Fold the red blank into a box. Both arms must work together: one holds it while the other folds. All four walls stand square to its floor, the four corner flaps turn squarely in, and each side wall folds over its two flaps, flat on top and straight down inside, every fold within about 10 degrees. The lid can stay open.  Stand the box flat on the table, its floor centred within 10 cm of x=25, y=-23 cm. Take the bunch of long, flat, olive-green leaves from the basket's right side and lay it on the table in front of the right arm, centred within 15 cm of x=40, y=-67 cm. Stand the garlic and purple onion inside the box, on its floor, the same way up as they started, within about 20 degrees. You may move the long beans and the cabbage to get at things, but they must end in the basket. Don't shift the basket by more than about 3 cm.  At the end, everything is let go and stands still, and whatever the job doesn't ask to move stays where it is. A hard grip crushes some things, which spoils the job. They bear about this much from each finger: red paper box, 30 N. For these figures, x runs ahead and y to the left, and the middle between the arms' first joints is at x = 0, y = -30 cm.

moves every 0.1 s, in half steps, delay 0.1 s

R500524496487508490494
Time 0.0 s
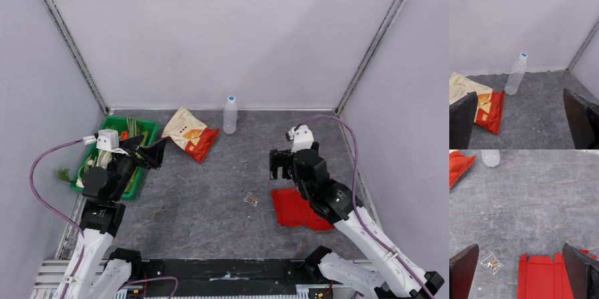C556 R550669361486538591598492519085 L453650365534477591585466460085

R502548492476514481494
R504568489465522472490
R506564485463526471494
R512560484463530471490
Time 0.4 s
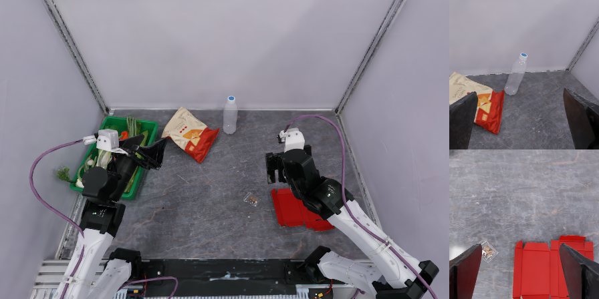C556 R549678360494551586597484517077 L453650365534477591585466460085

R517556480466532471493
R518550481470532473490
R517552480469532470493
R517554480467532469490
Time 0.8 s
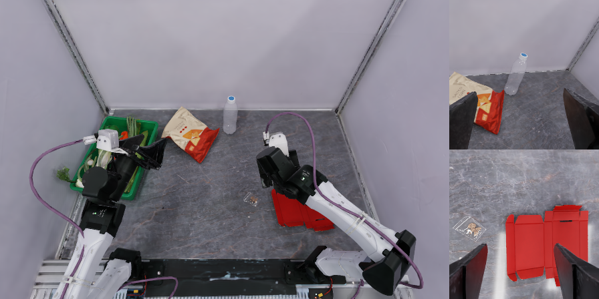C556 R549691359512568573595471511066 L453650365534477591585466460085

R516552477467532469493
R515552479468532467490
R515550479468530467493
R512548479469528466490
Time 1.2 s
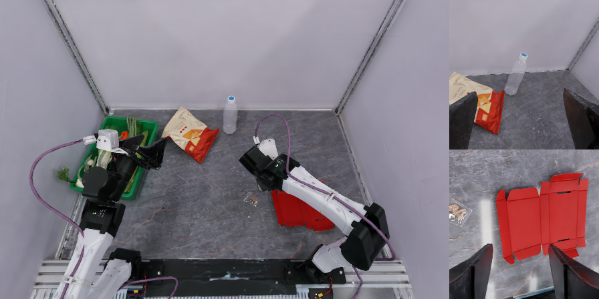C556 R549703357532578554591459506055 L453650365534477591585466460085

R511548481468526465494
R508548482468524465490
R508548482468522465493
R509548480467522466489
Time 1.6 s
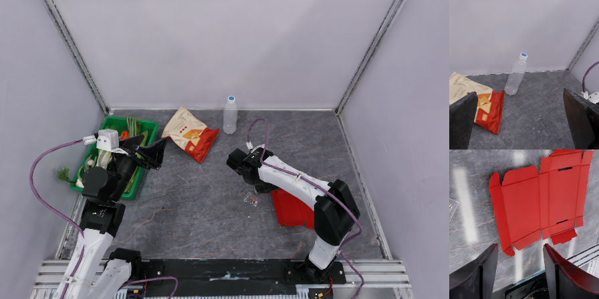C556 R549714356550579535584446505044 L453650365534477591585466460085

R508540479467522469493
R509526480473518475495
R509516485480514479494
R510506487484510484494
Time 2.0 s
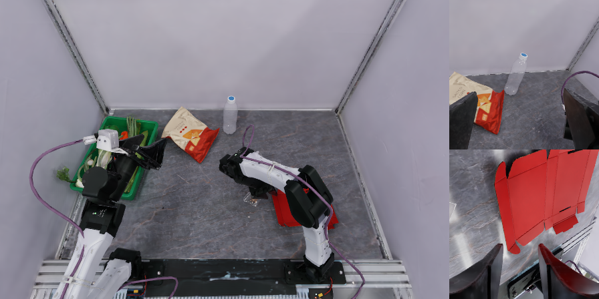C556 R548724355562576519576436508035 L453650365534477591585466460085

R509502493488508486495
R509502496488508486500
R509500496489506487500
R508500495489506487500
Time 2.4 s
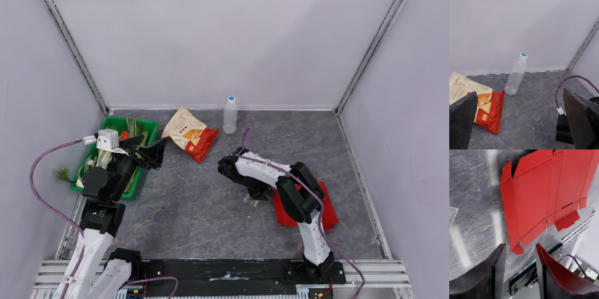C556 R548728355565575513574433509030 L453650365534477591585466460085

R508498495489506487500
R508498495489506487500
R510492494491504488500
R511486493494504490500
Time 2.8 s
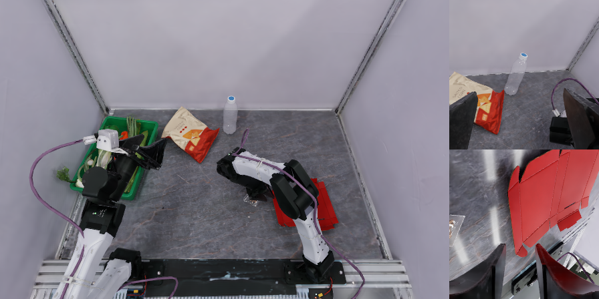C556 R548731356567573509573432510030 L453650365534477591585466460085

R511480490496502491500
R510480492496502491500
R510480492496502491500
R511480493496502491500
R511482493496502491500
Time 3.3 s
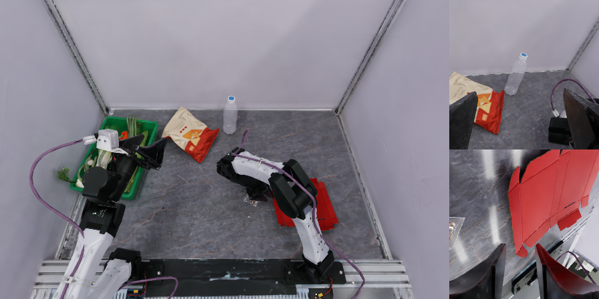C556 R548731356568573509572431510030 L453650365534477591585466460085

R510486494495502492500
R508490495497500494500
R505496499
hold
